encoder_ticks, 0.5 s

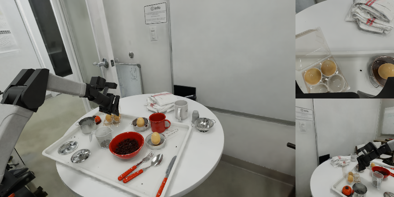R joints 11 140 106 -11 5 5, 591 109 107, 71 6 -71, 8 -100 0, 52. Camera 46 -511 560, 74 51 -43, 52 -85 -12
2178,3645,3259,1922,2103,2101,52

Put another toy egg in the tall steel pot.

2264,3590,3166,2039,2171,2145,59
